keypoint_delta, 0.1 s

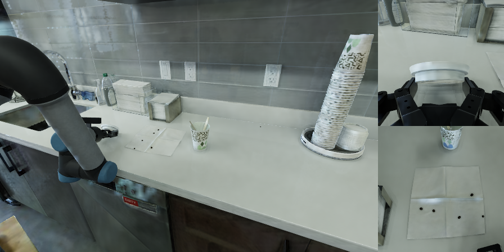R -416 453 809, 13 41 90, 99 0 -14, 69. Camera 488, -2 47 88, 100 3 0

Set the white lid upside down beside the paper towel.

R499501499509499500491499502
